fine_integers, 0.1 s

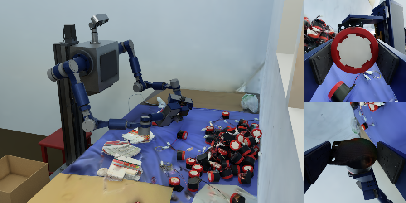R 582 -23 180, 47 87 -15, -52 13 -84, 66. L 572 9 180, 38 -92 -7, -88 -39 27, 51. Camera 982 -1680 868, -32 88 -34, 94 34 0
58195,-2298,18004,-14963,8561,430,6630,57154,875,18002,16294,-7930,12626,5129

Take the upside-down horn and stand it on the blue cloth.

58192,-2296,17985,-14968,8558,428,6440,57154,875,18002,16295,-7921,12598,4616
